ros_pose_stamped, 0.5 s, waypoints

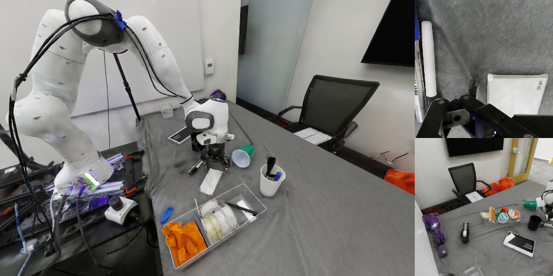R 515 -206 11, -14 -11 -98, 64 -77 -1, 84. Camera 292 -648 553, 33 75 -57, 90 -44 -6
pose: {position: {x: 0.5149, y: -0.2056, z: 0.0114}, orientation: {x: 0.936, y: 0.341, z: -0.086, w: 0.029}}
gripper: {position: 0.0836}

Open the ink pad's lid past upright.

pose: {position: {x: 0.5114, y: -0.1350, z: 0.1557}, orientation: {x: 0.940, y: 0.327, z: -0.097, w: -0.024}}
gripper: {position: 0.0833}
